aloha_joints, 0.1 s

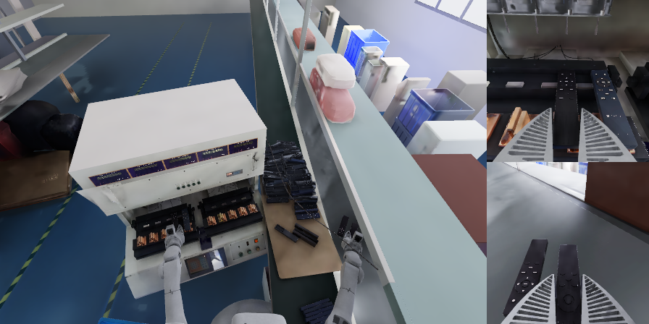R joints -47 -9 28 -85 8 -36 -2, 602 -593 22, 72 -41 -56, -49 -87 0, 36. L joints 55 8 -20 -110 -13 52 5, 592 481 76, 77 29 -58, 35 -94 0, 38. Camera -41 20 1322, 69 4 -72, 4 -100 -2
[0.965, 0.133, -0.352, -1.914, -0.224, 0.903, 0.093, 0.32, -0.817, -0.159, 0.483, -1.477, 0.137, -0.623, -0.039, 0.30]

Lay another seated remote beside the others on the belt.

[0.965, 0.134, -0.352, -1.913, -0.224, 0.903, 0.092, 0.00, -0.818, -0.158, 0.484, -1.476, 0.137, -0.619, -0.037, 0.42]
